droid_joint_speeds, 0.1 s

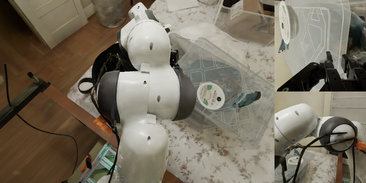R joints 26 33 6 -90 -43 87 47, 574 147 289, -3 -78 -63, 2 63 -78, 21. Camera 84 53 965, 35 24 -91, 57 -82 0

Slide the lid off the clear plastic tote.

[-0.10, -0.12, -0.06, -0.22, -0.07, 0.14, -0.05, 1.00]
